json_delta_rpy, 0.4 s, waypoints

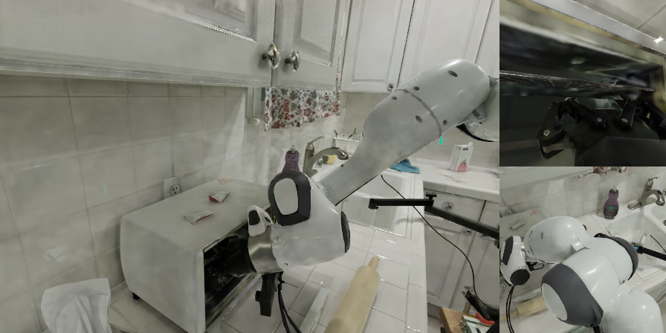R 754 92 83, 89 5 -45, -8 100 -5, 88. Camera 484 503 471, 31 -90 -29, -94 -34 4

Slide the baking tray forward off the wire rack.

{"arm": {"position": {"x": -7.9, "y": -21.7, "z": -0.1}, "rotation": {"roll": -0.4, "pitch": -0.1, "yaw": -1.9}}}
